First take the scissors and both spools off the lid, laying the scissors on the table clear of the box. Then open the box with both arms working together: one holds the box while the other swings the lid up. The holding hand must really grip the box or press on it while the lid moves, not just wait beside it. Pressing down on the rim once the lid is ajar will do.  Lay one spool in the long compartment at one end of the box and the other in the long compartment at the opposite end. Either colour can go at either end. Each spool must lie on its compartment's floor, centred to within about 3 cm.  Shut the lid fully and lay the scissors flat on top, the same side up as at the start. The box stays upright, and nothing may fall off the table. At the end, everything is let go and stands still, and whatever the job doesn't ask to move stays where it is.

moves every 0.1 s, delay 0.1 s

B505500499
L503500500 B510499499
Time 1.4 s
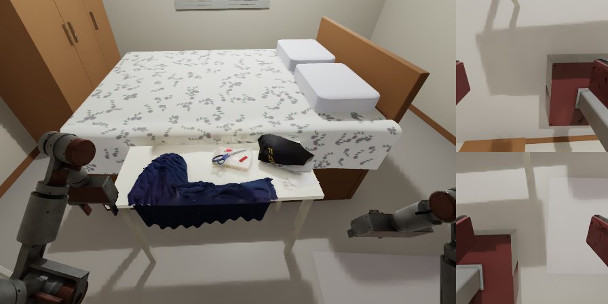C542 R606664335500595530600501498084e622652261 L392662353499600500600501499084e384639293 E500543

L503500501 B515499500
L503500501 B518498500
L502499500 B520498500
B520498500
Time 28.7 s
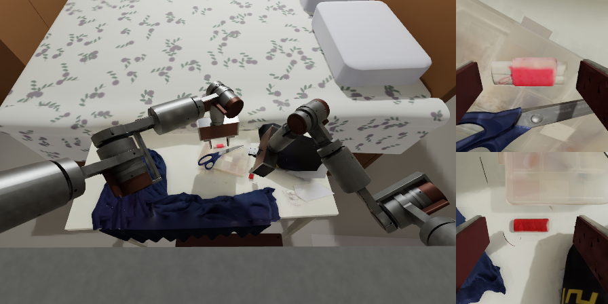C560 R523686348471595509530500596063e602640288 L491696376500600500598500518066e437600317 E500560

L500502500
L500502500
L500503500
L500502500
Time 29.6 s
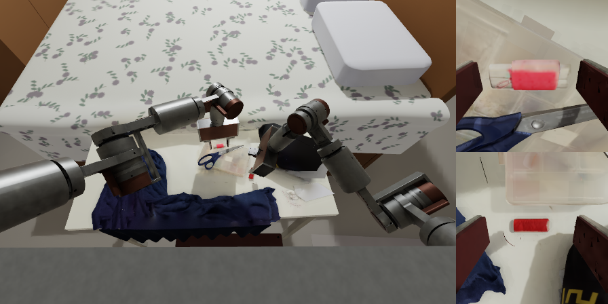C560 R523686348471595509530500596063e602640288 L490697376500600500598500518066e438599318 E500560

L500500500500500500460
L501500500500500500460
L500500501500500500460
L500500500500500500460
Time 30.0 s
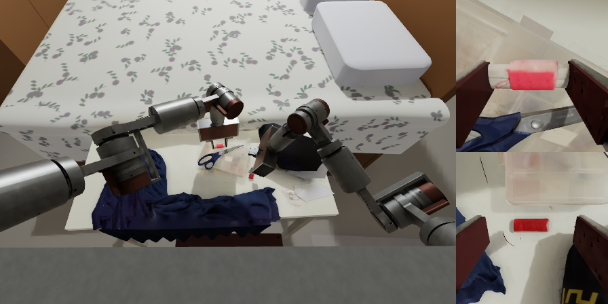C560 R523686348471595509530500596063e602640288 L491697376500600500598500518050e437599318 E500560

L500494500500502500490
L500488500500503500490
L499487500500503500490e495508498
L496489500500508500490e493511497
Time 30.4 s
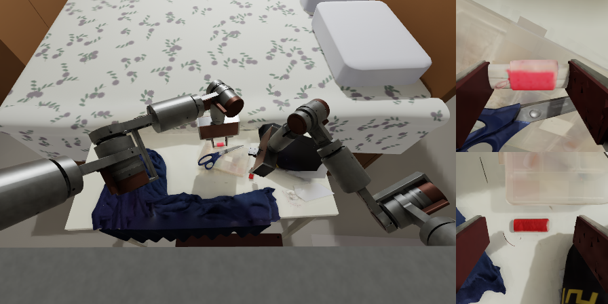C560 R523686348471595509530500596063e602640288 L490693376500600500599500514050e435600318 E500560

L494491499500512500490
L493494498500515500490
L491498498500518500490
L490500498500518500490
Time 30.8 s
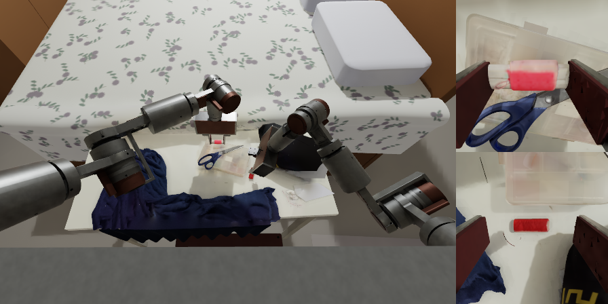C560 R523686348471595509530500596063e602640288 L488690376500600500600500490050e430603318 E500560

L489501498500518500490
L489501498500518500490e491511496
L490501498500517500490e493511495
L491501497499517500490
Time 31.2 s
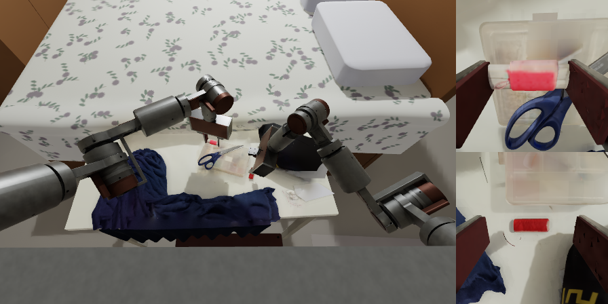C560 R523686348471595509530500596063e602640288 L483690375500600501593500463050e425607318 E500560

L490501497499518500490
L490501497500518500490
L490501498500518500490e491508497
L489501498500518501490e493509496
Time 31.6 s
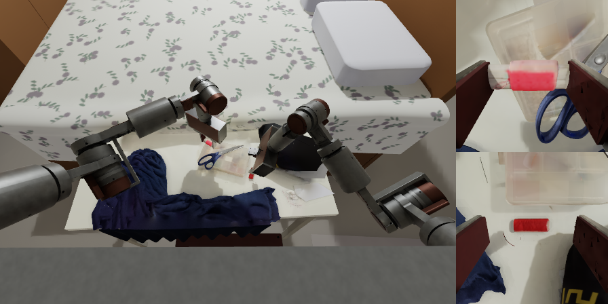C560 R523686348471595509530500596063e602640288 L479690374500600500578500438050e420609318 E500560

L491501497500517500490
L491501497500518500490
L489501497500518500490
L490501497499518500490
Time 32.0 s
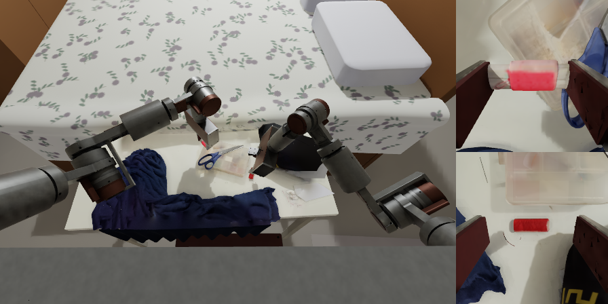C560 R523686348471595509530500596063e602640288 L474690373500600501558501418050e416612316 E500560

L490501497499518500490e494507496
L490501498500518500490e495510494
L491502497500517500490
L491501497500518500490
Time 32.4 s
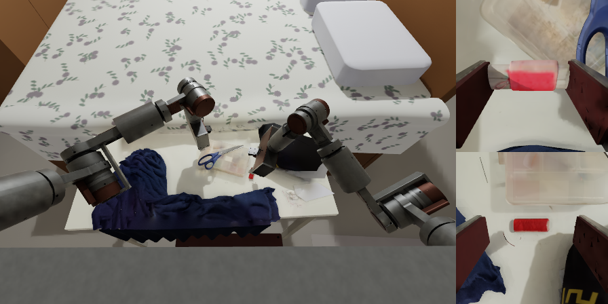C560 R523686348471595509530500596063e602640288 L469690373500600501533501406050e411614315 E500560

L490501497500518501490
L490501497500518501490e494506496
L491502497499518500490e495508494
L493504497499517500490
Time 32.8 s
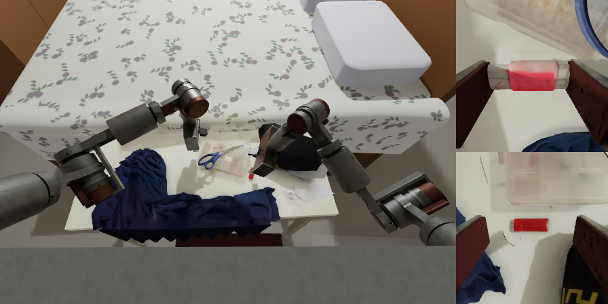C560 R523686348471595509530500596063e602640288 L465690371499600500504500400050e407615315 E500560

L493504498500518500490
L493507497500517500490
L493510497499514500490e497508494
L496506498499507500490e503510492
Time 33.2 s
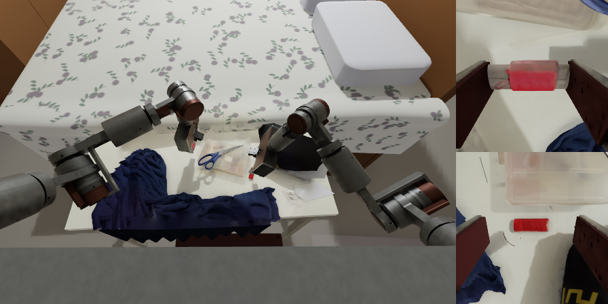C560 R523686348471595509530500596063e602640288 L461692371499600501479500402050e405617314 E500560

L500507498500502500490
L501510499
L501510499500502500490
L501509499500503500490
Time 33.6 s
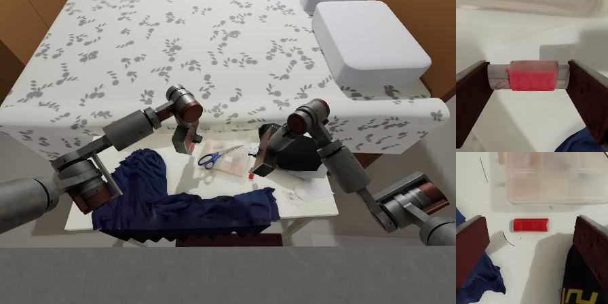C560 R523686348471595509530500596063e602640288 L461696371499600501476500403050e405619312 E500560

L501508498
L500507498499502500490e505506495
L501507499e506506494
L502507498
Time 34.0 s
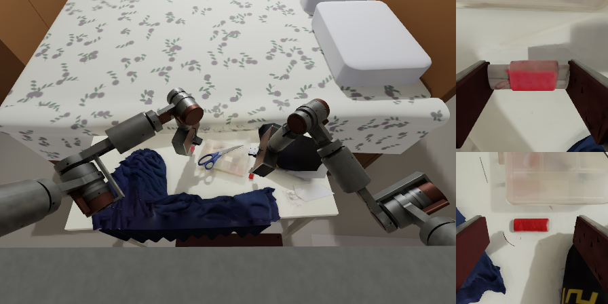C560 R523686348471595509530500596063e602640288 L460699371499600500474500404050e406620311 E500560

L501506499500501500490
L501505499
L501504499500502499490
L501504499
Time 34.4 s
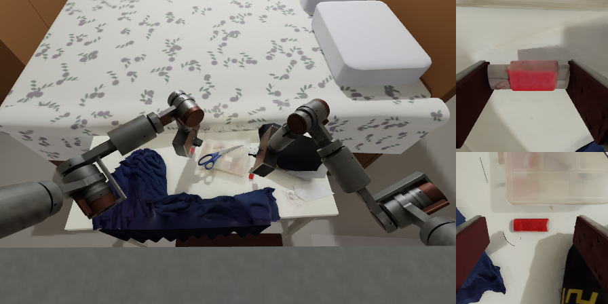C560 R523686348471595509530500596063e602640288 L461701371499600501472500404050e407621310 E500560

L501504498
L501504499
L501502499
L502502499
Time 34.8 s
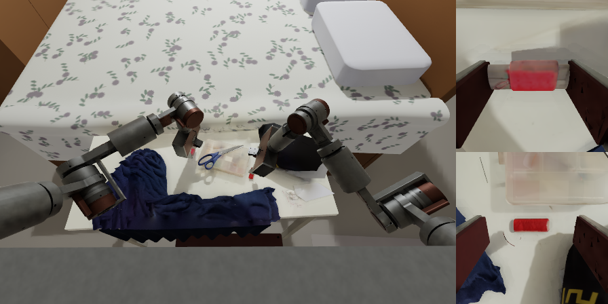C560 R523686348471595509530500596063e602640288 L460702371500600501472501404050e407622310 E500560

L502503499499501500490
L501503499
L501502499500501500490
L501502499
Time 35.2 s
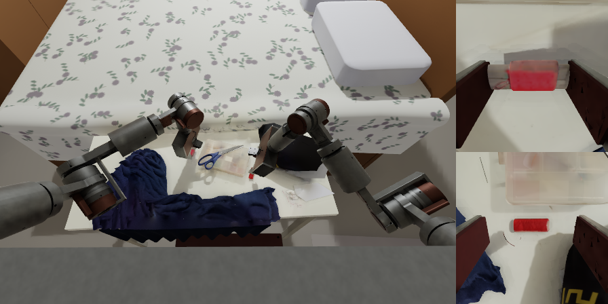C560 R523686348471595509530500596063e602640288 L460703371499600500471500404050e407622310 E500560

L501503499
L502503499e504502498
L502503499500502500490e504502498
L502503499
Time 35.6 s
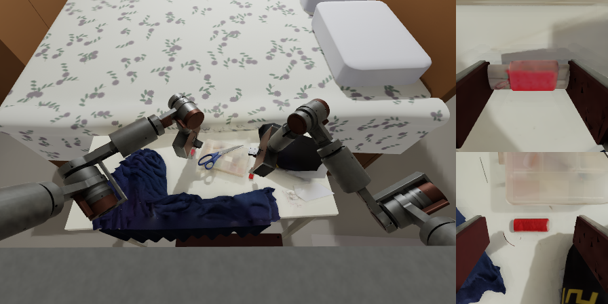C560 R523686348471595509530500596063e602640288 L460704371499600501470500405050e408622309 E500560

L501503499
L501503498
L501502498
L501501499
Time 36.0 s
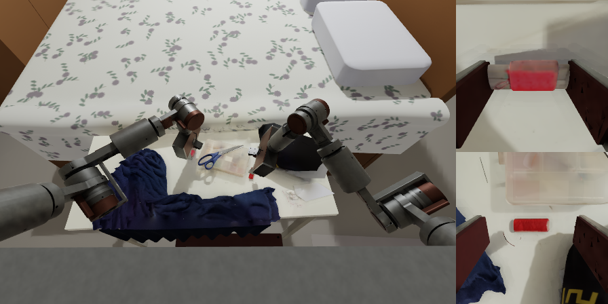C560 R523686348471595509530500596063e602640288 L460705371499600500470500405050e408622309 E500560

hold
hold
L501500499500500500514
L501500500500500500512
L500500500500500500507
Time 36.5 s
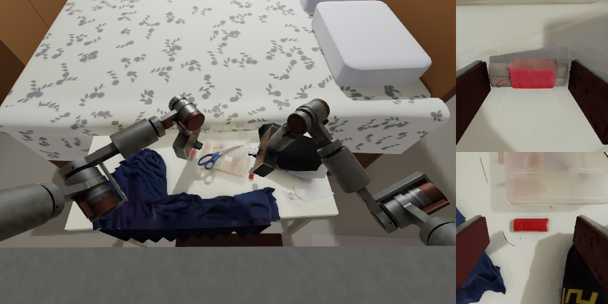C560 R523686348471595509530500596063e602640288 L460705371499600501470500405063e408622309 E500560

hold
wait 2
L501494500
L500488500
L500486500
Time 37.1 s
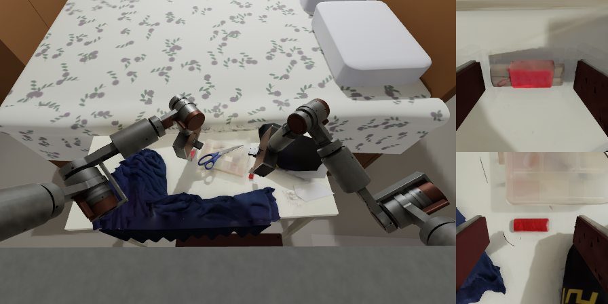C560 R523686348471595509530500596063e602640288 L461703370499600500469500405063e408622309 E500560

L500487500
L500486501
L499486501
L500486500
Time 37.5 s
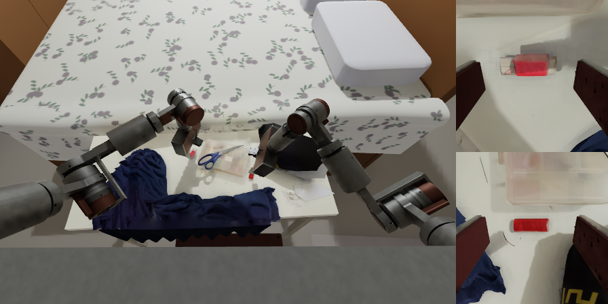C560 R523686348471595509530500596063e602640288 L461697370499600500469500405063e407621310 E500560

L500487500
L500487500
L499486500
L499486500
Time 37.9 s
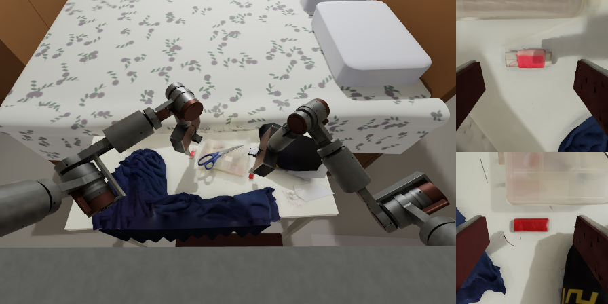C560 R523686348471595509530500596063e602640288 L461691370499600500469500405063e406620311 E500560

L500486501
L500486501
L500490500
L500496500
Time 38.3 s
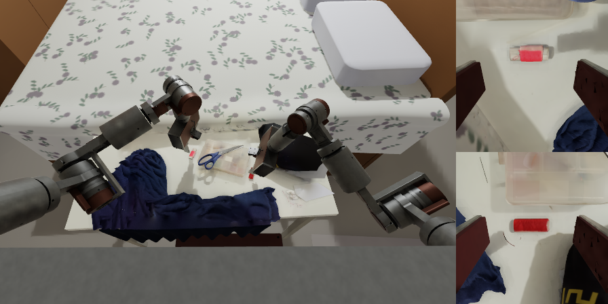C560 R523686348471595509530500596063e602640288 L461685370499600500469500405063e406619312 E500560

hold
hold
hold
L501500500500499500500e502500500
L505501499500495500500e506500499
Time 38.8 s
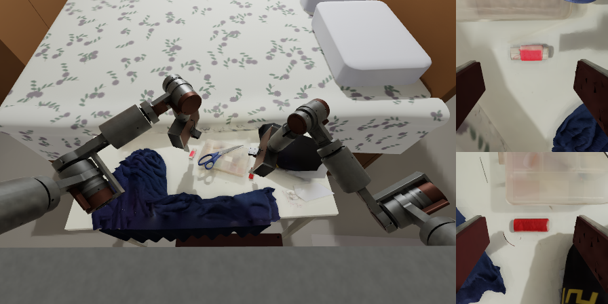C560 R523686348471595509530500596063e602640288 L461685370499600500470500405063e407619312 E500560

L510503498500490500500e511502498
L515503497500486500500e516502497
L519503496500483500500e519503495
L522503495500480500500e522503494
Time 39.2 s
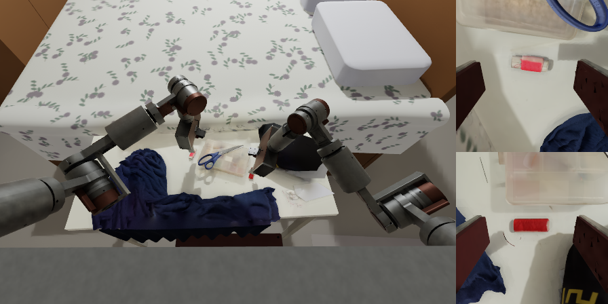C560 R523686348471595509530500596063e602640288 L467686370499600501491501400063e412619311 E500560

L524504494500478500500e524503493
L525503493500478500500e525503492
L525503492500478499500e524503492
L525503491500478499500e523502491
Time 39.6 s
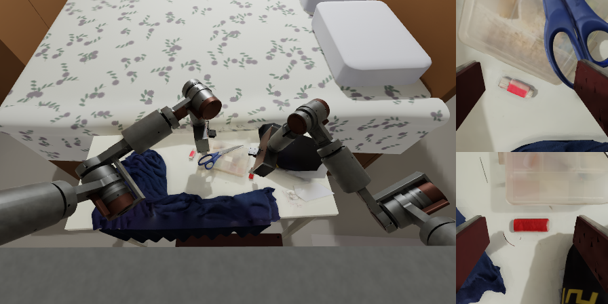C560 R523686348471595509530500596063e602640288 L477687367499600500526501403063e422620308 E500560

L523502491500480500500e522501492
L520501492500483500500e520499493
L517501493499486500500e517499494
L513501494499489500500e513499495
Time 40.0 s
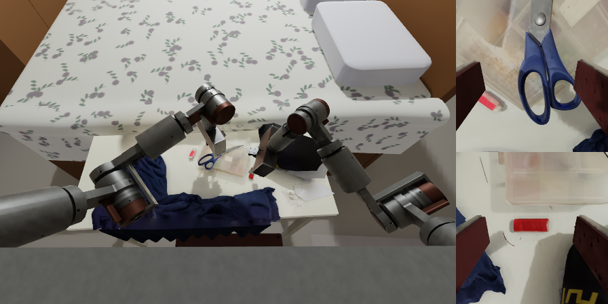C560 R523686348471595509530500596063e602640288 L486688363499600500551500414063e429621305 E500560

L508500496500494500500e507500497
L503500499e502501499
hold
hold
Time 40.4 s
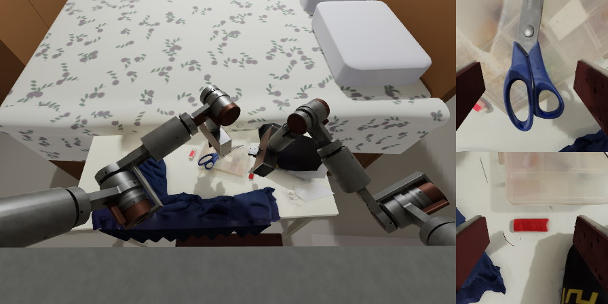C560 R523686348471595509530500596063e602640288 L488688363499600500556500417063e432621304 E500560

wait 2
L500503500500499500493
L500507499500499500493
L500507499
L499506500e487495511
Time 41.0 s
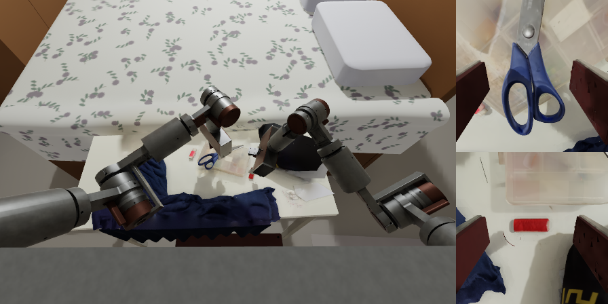C560 R523686348471595509530500596063e602640288 L488690362499600500557500418056e431621305 E500560

L500506500e485493513
L497505502
L499504501
L500504500
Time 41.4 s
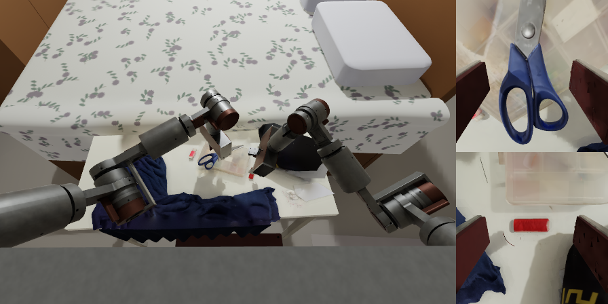C560 R523686348471595509530500596063e602640288 L487693362499600500557500418056e428619307 E500560

L500504500e495497505
L500504500e494496506
L499503500
L500502500
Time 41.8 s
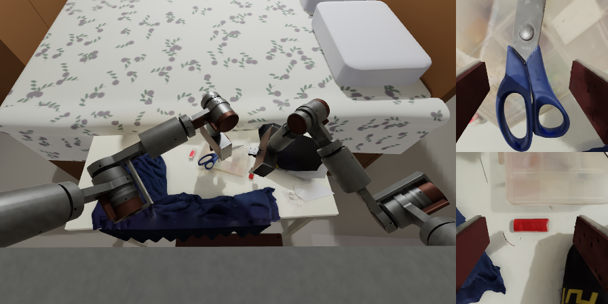C560 R523686348471595509530500596063e602640288 L488694362499600500557500418056e427619308 E500560

L500502500
L500503500
L500503500
L500502500
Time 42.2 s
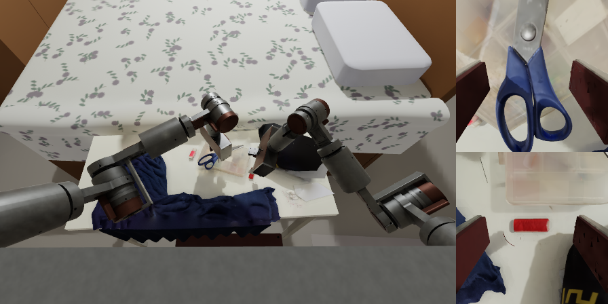C560 R523686348471595509530500596063e602640288 L488695363500600500557500418056e427619308 E500560

L500502500500499500500
L500502500
L500502500
L500503500
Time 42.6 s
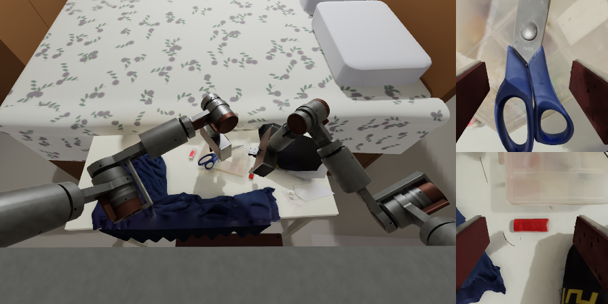C560 R523686348471595509530500596063e602640288 L487696363499600500557500418056e427619308 E500560

L500503500
L499502500
hold
hold
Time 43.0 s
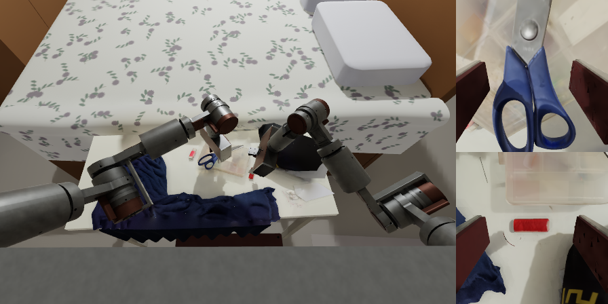C560 R523686348471595509530500596063e602640288 L487697362499600500558500418056e427619308 E500560

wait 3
L500500500500500500460
L501500500500500500460
L500500500500500500460
L500500500500500500460
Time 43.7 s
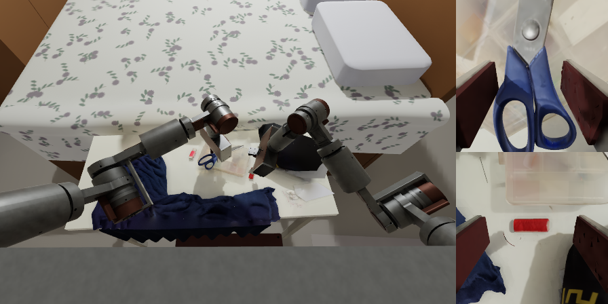C560 R523686348471595509530500596063e602640288 L487697362499600500558500418043e427619308 E500560

L500500500500500500460
L500494500
L499489500500501500490
L499487500
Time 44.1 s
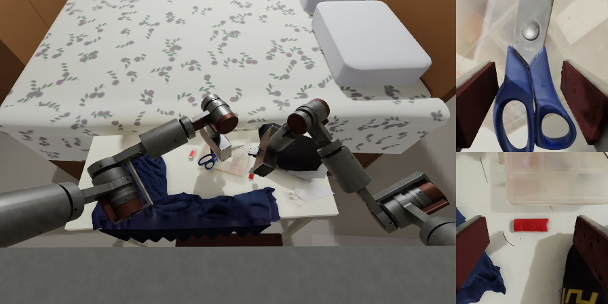C560 R523686348471595509530500596063e602640288 L487695362499600500557500418043e427619308 E500560

L499486499500502500490
L496489496500507500490
L492493494500511500490
L489497493500512500490
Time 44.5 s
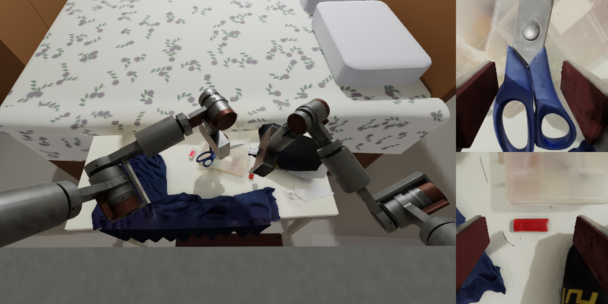C560 R523686348471595509530500596063e602640288 L486690361500600500549500413043e424619308 E500560

L488500493500512500490
L488500492500512500490
L488500492500513500490
L489501492500512500490
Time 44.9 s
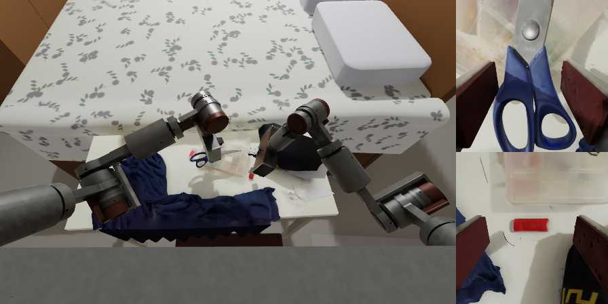C560 R523686348471595509530500596063e602640288 L481689358500600500530500405043e417622308 E500560

L489501492500512500490
L488501492500512501490e491510492
L488501492500512501490e493511490
L490500491500512500490
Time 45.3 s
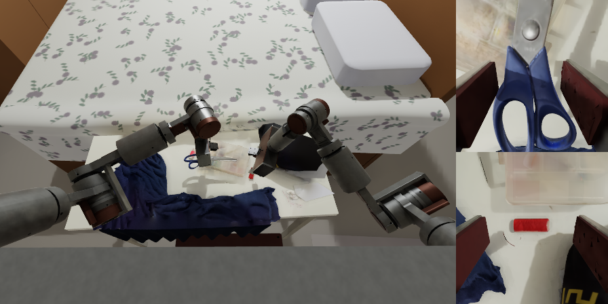C560 R523686348471595509530500596063e602640288 L476690354499600500511500401043e411625306 E500560

L489500491500512500490
L488501492500512500490
L488501492500511500490e492510490
L489500492500512500490e495512488
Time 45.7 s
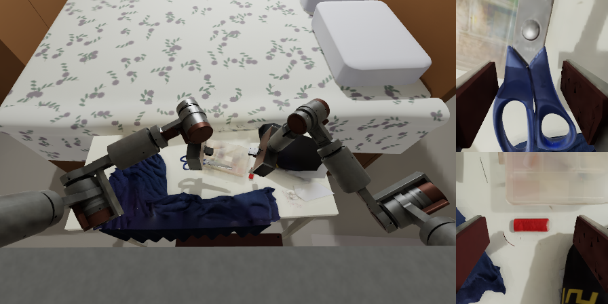C560 R523686348471595509530500596063e602640288 L470690351499600500493500400043e406627304 E500560

L490501491500512500490
L489502492500512500490
L489505493500513500490
L490507493500514500490e496510488
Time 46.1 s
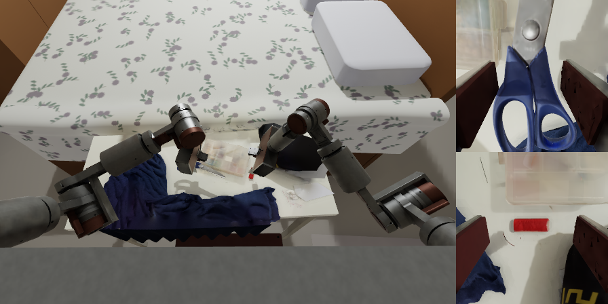C560 R523686348471595509530500596063e602640288 L466690347499600501473501404043e403631301 E500560

L493510495500509500490e503513485
L498512496
L498510498
L498508498499501500490
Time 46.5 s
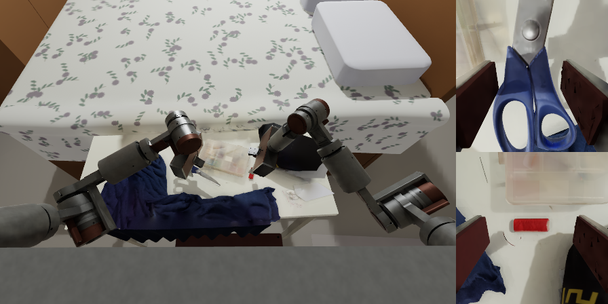C560 R523686348471595509530500596063e602640288 L465694346500600501465501406043e402634296 E500560

L499508499e508507490
L500508500e509508489
L501508499500501500490
L500506500
